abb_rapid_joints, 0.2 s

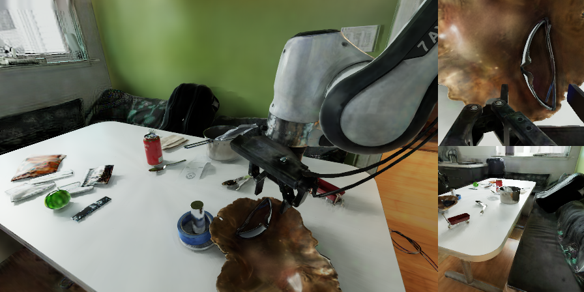R joints 49 15 -21 -138 6 161 113, 472 238 111, 13 2 -99, 99 2 13, 69. Camera 242 568 439, 71 -56 -43, -63 -77 -3
MoveAbsJ [49.1,15.0,-20.5,-138.2,5.7,160.6,112.6], vmax, fine, tool0;
g_MoveTo 68.9;

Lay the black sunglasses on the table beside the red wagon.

MoveAbsJ [53.0,15.1,-23.4,-138.1,1.1,161.8,117.3], vmax, fine, tool0;
g_MoveTo 68.3;
